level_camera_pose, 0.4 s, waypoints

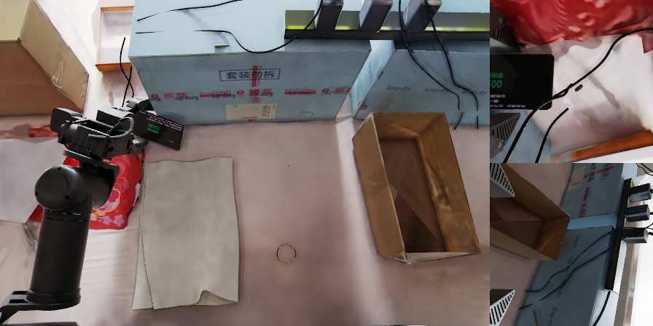R 480 486 134, -35 58 74, 91 1 42, 108. L -245 737 390, 19 84 50, 30 -54 79, 79. Camera 762, 0 93 36, 100 0 0
R620621283465558574591501542108 L439684347519584550530446579079

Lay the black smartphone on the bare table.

L438685346519585550530447579078
